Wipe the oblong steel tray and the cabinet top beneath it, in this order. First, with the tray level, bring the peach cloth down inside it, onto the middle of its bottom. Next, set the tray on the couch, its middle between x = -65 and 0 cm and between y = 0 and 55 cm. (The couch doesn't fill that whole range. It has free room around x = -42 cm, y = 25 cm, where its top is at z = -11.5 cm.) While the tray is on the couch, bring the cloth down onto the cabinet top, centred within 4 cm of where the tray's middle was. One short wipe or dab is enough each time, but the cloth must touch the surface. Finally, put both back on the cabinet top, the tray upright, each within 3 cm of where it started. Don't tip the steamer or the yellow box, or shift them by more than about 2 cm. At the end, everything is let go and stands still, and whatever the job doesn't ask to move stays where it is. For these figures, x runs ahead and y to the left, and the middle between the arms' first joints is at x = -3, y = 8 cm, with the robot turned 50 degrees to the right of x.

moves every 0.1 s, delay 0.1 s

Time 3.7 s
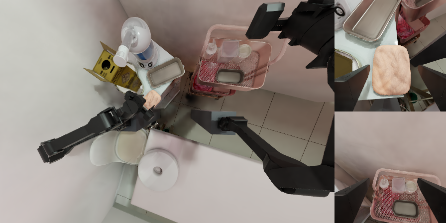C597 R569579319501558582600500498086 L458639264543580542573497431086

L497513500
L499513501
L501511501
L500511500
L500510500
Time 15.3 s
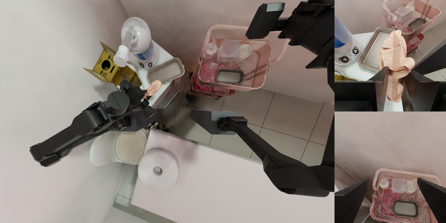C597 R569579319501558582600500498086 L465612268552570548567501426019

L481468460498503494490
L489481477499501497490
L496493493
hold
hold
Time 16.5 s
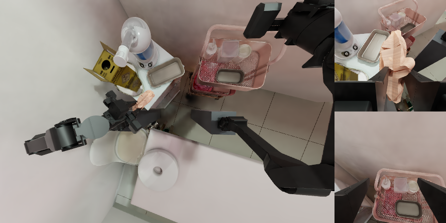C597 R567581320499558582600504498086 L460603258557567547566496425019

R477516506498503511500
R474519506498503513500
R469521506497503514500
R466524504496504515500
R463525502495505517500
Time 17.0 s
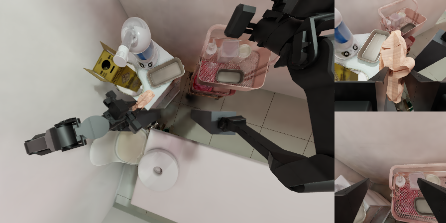C597 R554589323491560580597525492086 L460603258557567547566496425019

R461528500494505517500
R459528497494505518500
R457529493494506518500
R457530490493507518500
R457531487492507518500
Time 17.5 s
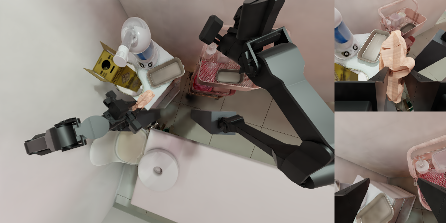C597 R531605321479563575582553478086 L460603258557567547566496425019

R458531484491507518500
R459531481491506517500
R461530477490506516500
R464530475490507516500
R467528474490507515500
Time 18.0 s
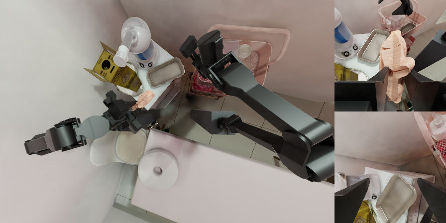C597 R512620311469567568561569460086 L460603258557567547566496425019

R470527473490506514500
R473525473491506512500
R476523473491506511500
R480522474491506510500
R484519476492505509500
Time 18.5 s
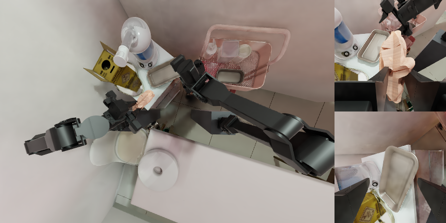C597 R498632298462570561540572443086 L460603258557567547566496425019

R487516478493504508500
R489513481494504507500
R492511484495503505500
R495508489497502503500
R497505494
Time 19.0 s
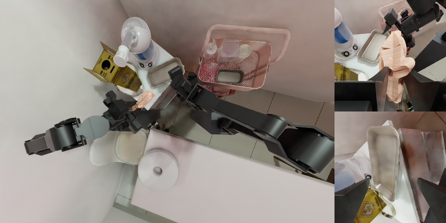C597 R493638289459571557529570434086 L460603258557567547566496425019

R499503497
hold
hold
hold
hold
R497504502499500501460
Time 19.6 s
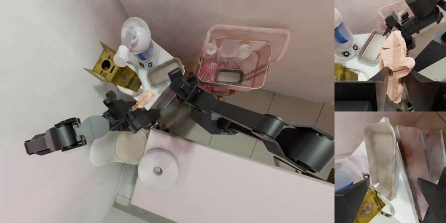C597 R493638289459571557529570434086 L460603258557567547566496425019

R493506503500500501460
R490508504500500500460
R489507503500500500467
R490507504500500500488
R490507504500500500495
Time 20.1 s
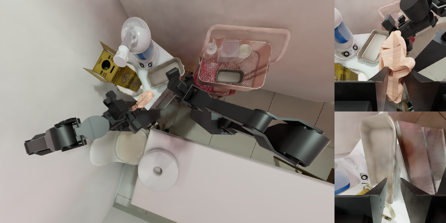C597 R490642290458571557529569434017 L460603258557567547566496425019

R491507505500500500506
R491508505
R492507505
R493506505
R496506504
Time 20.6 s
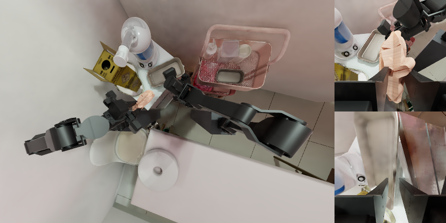C597 R485646293459571557529569434018 L460603258557567547566496425019

R496504504
R497502502
hold
R499500500500499500482
R500500501500499500482
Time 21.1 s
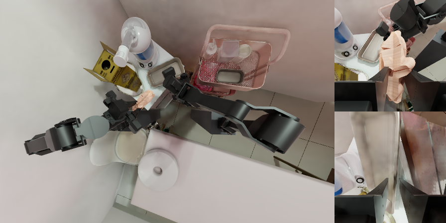C597 R485647294459571557529569434004 L460603258557567547566496425019

hold
hold
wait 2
R505485491500497500497
R510469483500495500497
R515467474500489500497
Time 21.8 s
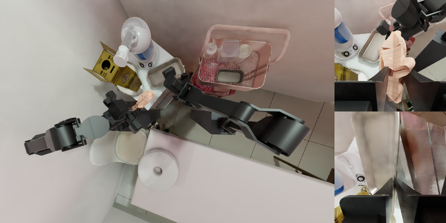C597 R486644292457572555531569434003 L460603258557567547566496425019

R518472469500485500497
R520474466500483501497
R519474466500483501497
R520474467500483500497
R520474467500483500497
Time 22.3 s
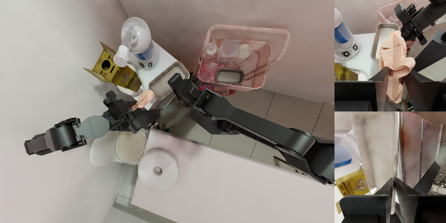C597 R495628275443571540548569445003 L460603258557567547566496425019

R520475467500484500497
R519476467500484501497
R511485481500491501497
R503494494501497501497
hold
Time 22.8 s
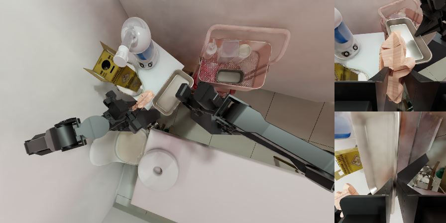C597 R502619263435571528557569456003 L460603258557567547566496425019

hold
hold
hold
R498500498500499500497
R495502494500497500497
R491505487500494500497
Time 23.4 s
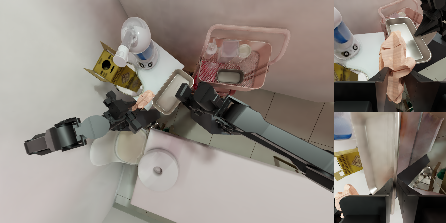C597 R501619262435571528557570457003 L460603258557567547566496425019

R487509480500491500497
R482512471500488500497
R481514464500485500497
R481517457500483499497
R483519449500481499497
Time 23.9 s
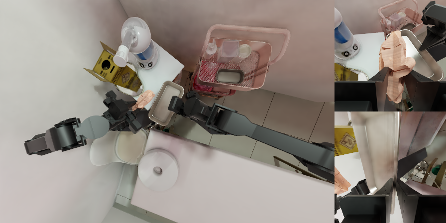C597 R493625248430571512566570471003 L460603258557567547566496425018

R486521442499479500497
R491522436500477500497
R497523432500476500497
R504524428500475500497
R513524427500474500497
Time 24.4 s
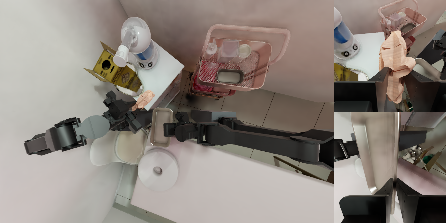C597 R489636216431571484572570499003 L460603258557567547566496425018

R522525428500474500497
R530524430500474500497
R538524434500474499497
R544522439500474500497
R549521447500475500497
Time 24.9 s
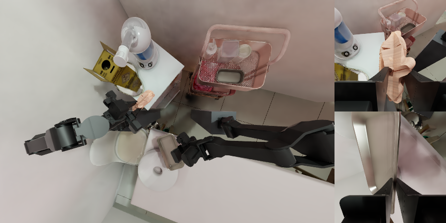C597 R504647182446571455565569531003 L460603258557567547566496425018

R553519454500476500497
R555518461500477500497
R554516469500478500497
R552514476501480500497
R548513483501482500497
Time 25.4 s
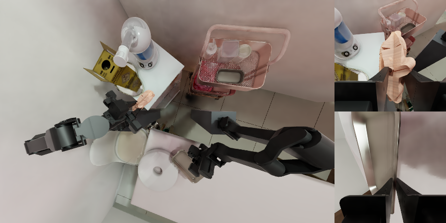C597 R530656163468571437547570554003 L460603258557567547566496425018

R544511488500484500497
R536509493500486500497
R530507495500489500497
R521505497500492500497
R512503499500496500497
